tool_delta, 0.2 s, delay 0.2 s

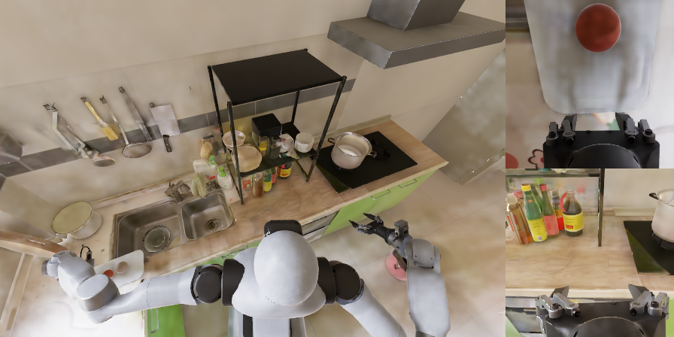R 509 935 433, -33 58 75, 92 -1 40, 90. L -886 1150 172, -30 95 -13, 38 0 -93, 60. Camera 1167, -1 78 63, 100 1 0

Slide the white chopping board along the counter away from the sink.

L508501498500500500499
